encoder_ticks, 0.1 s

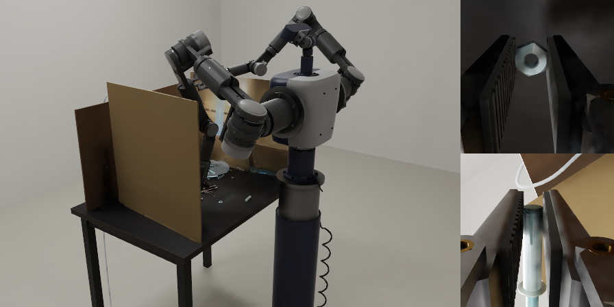R joints 34 72 123 104 118 34 -55, 595 -21 478, 53 82 -20, -54 15 -83, 10. L joints 157 -106 53 99 -96 -40 -124, 375 204 51, 23 10 -97, -32 95 3, 16. Camera -712 1445 870, 55 -76 -34, -81 -59 0
2440,2870,3442,3230,3391,2436,1424,10,3840,845,2647,3171,956,1591,640,16

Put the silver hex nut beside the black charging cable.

2440,2870,3442,3230,3391,2436,1424,0,3882,797,2692,3177,962,1596,671,11
